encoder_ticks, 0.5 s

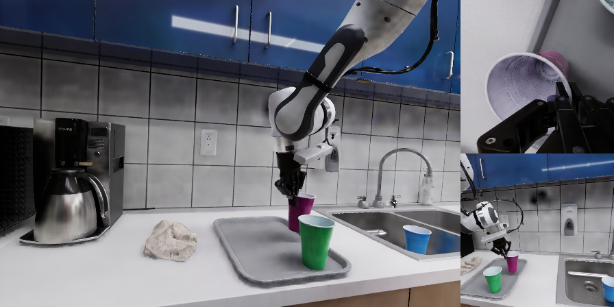R joints 8 11 1 -127 -23 140 1, 562 43 140, 10 -24 -96, -37 89 -26, 9. Camera -61 439 311, 96 -28 -4, -27 -96 5
2140,2177,2055,605,1786,3637,2065,9

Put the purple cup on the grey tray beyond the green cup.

2176,2229,2072,630,1782,3634,2163,9
